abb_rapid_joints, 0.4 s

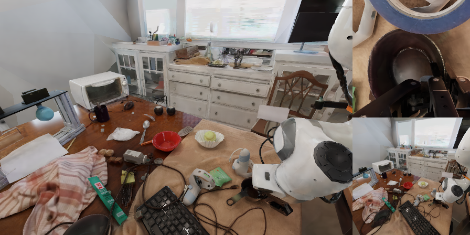R joints 20 29 -12 -148 -96 163 45, 344 28 32, 14 -35 -93, -84 45 -30, 9. Camera 433 452 555, 45 -73 -52, -85 -52 -1
MoveAbsJ [19.7,29.2,-12.1,-147.9,-96.1,163.4,45.3], vmax, fine, tool0;
g_MoveTo 8.8;

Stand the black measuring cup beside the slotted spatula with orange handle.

MoveAbsJ [19.5,29.5,-11.6,-147.7,-95.4,163.6,44.9], vmax, fine, tool0;
g_MoveTo 0.4;
